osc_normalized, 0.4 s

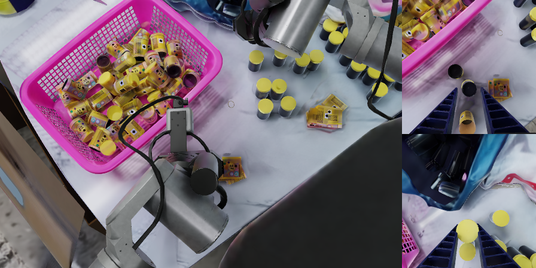R 487 -366 79, 49 -20 -85, -46 -88 -6, 31. L 345 -88 75, 39 -35 -85, -57 -82 7, 40. Camera 143 43 899, 26 -20 -94, -61 -79 0

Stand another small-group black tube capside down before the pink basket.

[-0.216, 0.302, 0.354, 0.570, 0.132, -0.234, 0.63, -0.001, 0.089, 0.235, -0.543, 0.172, 0.076, 0.21]
